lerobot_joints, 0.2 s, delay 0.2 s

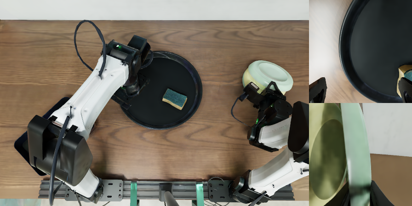R joints -22 112 21 80 3 -88, 379 -411 88, 89 -41 -22, 20 -9 98, 19. L joints -23 105 89 -76 1 -78, 310 117 144, -3 1 -100, 82 -57 -3, 76. Camera 64 36 787, 33 1 -94, 1 -100 0
{"right_j1.pos": -21.9, "right_j2.pos": 112.1, "right_j3.pos": 20.5, "right_j4.pos": 79.5, "right_j5.pos": 2.6, "right_j6.pos": -88.3, "right_grip.pos": 20, "left_j1.pos": -23.0, "left_j2.pos": 105.2, "left_j3.pos": 89.4, "left_j4.pos": -75.7, "left_j5.pos": 0.8, "left_j6.pos": -78.0, "left_grip.pos": 79}

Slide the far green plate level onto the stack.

{"right_j1.pos": -20.8, "right_j2.pos": 112.6, "right_j3.pos": 16.6, "right_j4.pos": 81.8, "right_j5.pos": 3.8, "right_j6.pos": -88.2, "right_grip.pos": 16, "left_j1.pos": -14.3, "left_j2.pos": 97.3, "left_j3.pos": 84.0, "left_j4.pos": -77.3, "left_j5.pos": 1.0, "left_j6.pos": -63.4, "left_grip.pos": 80}
